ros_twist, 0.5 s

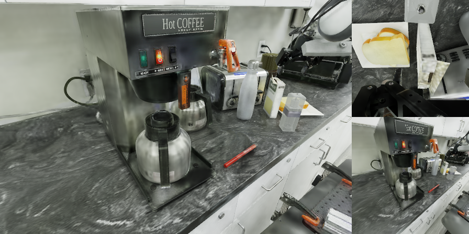R 432 -125 221, 34 -24 -91, 57 82 0, 86. Camera 50 628 428, 75 -45 -48, -52 -86 -2

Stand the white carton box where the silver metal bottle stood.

twist: {linear: {x: 0.044, y: -0.028, z: -0.133}, angular: {x: -0.01, y: 0.02, z: 0.03}}
gripper: {position: 0.080}
